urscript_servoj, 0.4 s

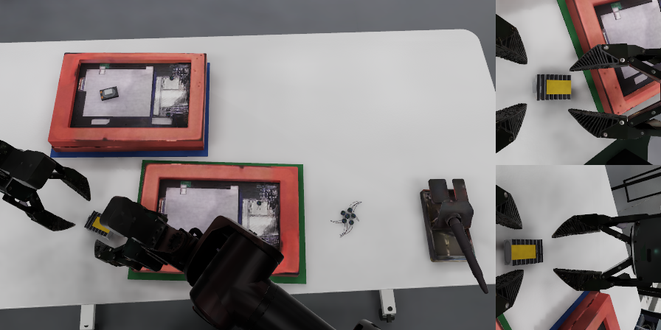R joints -19 0 53 -94 -2 48 15, 379 243 38, 33 72 -61, 91 -43 -1, 53. L joints -38 49 -41 -65 -7 -24 -85, 415 301 33, -19 -43 -89, -91 41 0, 51. Camera 161 -5 859, 39 -2 -92, -1 -100 2
servoj([-0.3268, -0.0073, 0.9246, -1.6455, -0.0426, 0.8409, 0.2600]) # right
rq_move(112) # right
servoj([-0.6627, 0.8499, -0.7223, -1.1366, -0.1259, -0.4186, -1.4874]) # left
rq_move(118) # left

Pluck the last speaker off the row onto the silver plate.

servoj([-0.4648, -0.0075, 1.0379, -1.4584, -0.2314, 0.7204, 0.1536]) # right
rq_move(122) # right
servoj([-0.6299, 0.8524, -0.7257, -1.1826, -0.1371, -0.3831, -1.4639]) # left
rq_move(116) # left
